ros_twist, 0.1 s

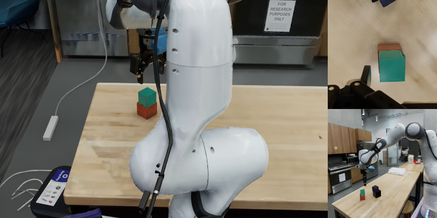R 546 187 167, -2 1 -100, -78 63 2, 88. Camera -549 -15 844, 80 12 -58, 15 -99 0

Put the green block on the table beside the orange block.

twist: {linear: {x: 0.019, y: 0.018, z: -0.014}, angular: {x: 0.02, y: -0.07, z: 0.05}}
gripper: {position: 0.088}
